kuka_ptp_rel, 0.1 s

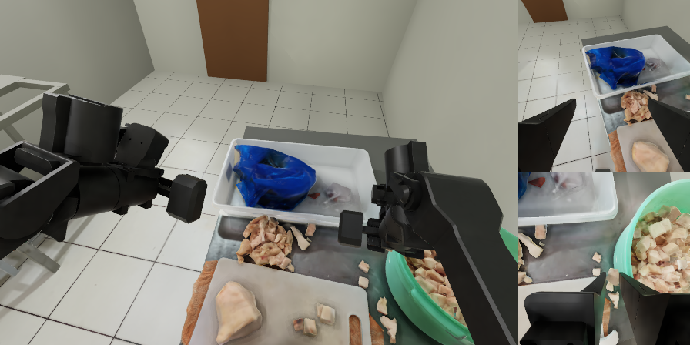R joints 13 116 112 -67 13 3, 457 -167 172, 35 -15 -92, 9 -98 19, 15. L joints -1 70 74 -44 1 -1, 354 223 293, 78 -2 -63, -1 -100 1, 86. Camera 143 -25 605, 65 28 -71, 40 -92 0

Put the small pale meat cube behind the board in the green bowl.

R: PTP_REL {A1 -4.39, A2 -1.10, A3 -1.42, A4 1.60, A5 -2.79, A6 -3.86}
R: GRIP(13.4)
